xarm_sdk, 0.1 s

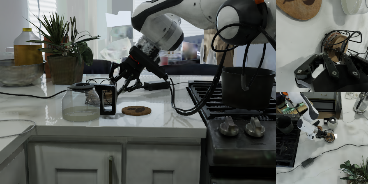R 856 -30 44, 33 52 -79, 37 70 61, 27. Camera -112 653 295, 75 -62 -21, -64 -77 1
arm.set_servo_cartesian([856.0, -30.2, 43.6, 142.2, 2.3, 150.1])
arm.set_gripper_position(272)

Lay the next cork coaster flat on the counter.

arm.set_servo_cartesian([854.8, -30.1, 41.6, 142.1, 2.0, 150.0])
arm.set_gripper_position(274)
